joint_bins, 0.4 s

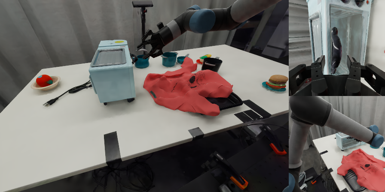R joints -196 -60 93 -119 -30 -5, 703 160 210, 21 84 -50, -11 -49 -86, 46. Camera 145 386 407, 72 -29 -63, -40 -92 -4

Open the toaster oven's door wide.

131 131 128 118 128 135 102
